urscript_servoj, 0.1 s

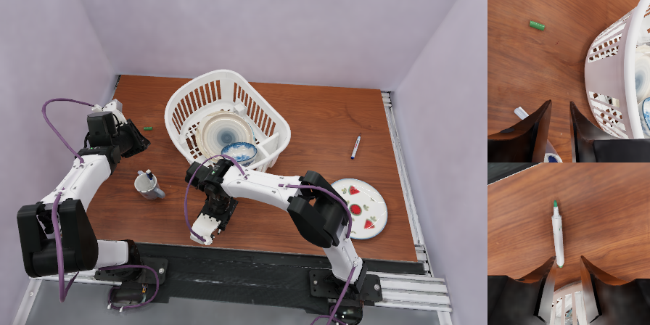R joints 63 121 93 -60 -11 -98, 183 65 48, -18 11 -98, 32 94 5, 33. L joints 11 77 46 -8 11 -20, 362 331 131, 77 -5 -64, 26 -89 38, 25. Camera -122 -12 906, 49 2 -87, 7 -100 1
servoj([1.1018, 2.1157, 1.6206, -1.0472, -0.1960, -1.7048]) # right
rq_move(157) # right
servoj([0.2000, 1.3481, 0.7985, -0.1454, 0.2006, -0.3442]) # left
rq_move(181) # left

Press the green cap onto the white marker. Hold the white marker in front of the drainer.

servoj([1.1099, 2.1246, 1.6272, -1.1063, -0.1478, -1.7322]) # right
rq_move(154) # right
servoj([0.1707, 1.5014, 0.9383, -0.2490, 0.0407, -0.5716]) # left
rq_move(171) # left
